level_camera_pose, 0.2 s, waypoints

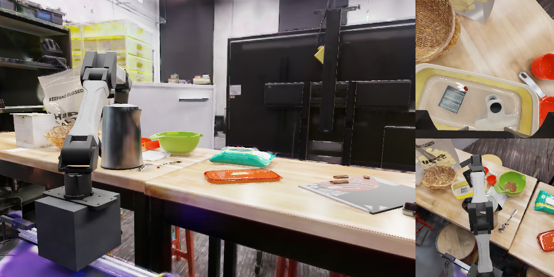R -377 154 1242, -26 80 54, 86 -7 51, 49. Camera 252, 0 14 99, 100 -2 0
R406539560474580554586493551049

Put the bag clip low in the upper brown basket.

R408538564472577558584490554049
